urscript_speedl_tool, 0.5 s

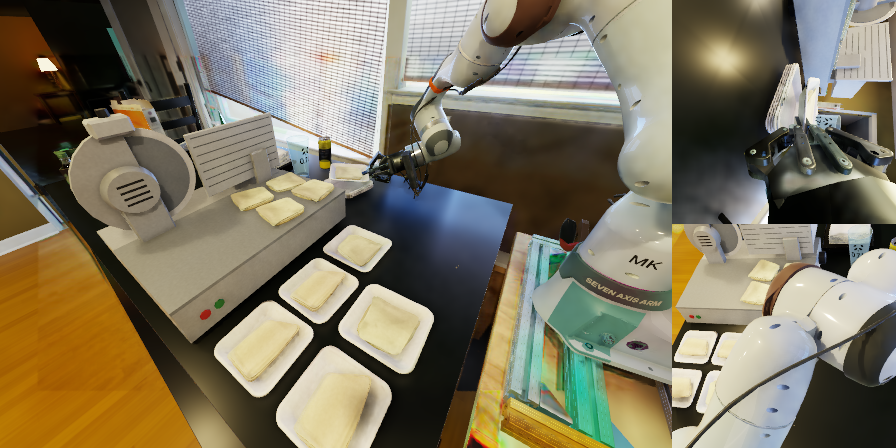R 94 411 871, -93 36 3, -36 -93 2, 8. Camera 473, -2 59 80, 100 4 0

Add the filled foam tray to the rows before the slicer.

speedl(in_tool([-0.001, -0.002, 0.000, 0.00, 0.01, -0.01]), a=5)
rq_move(232)
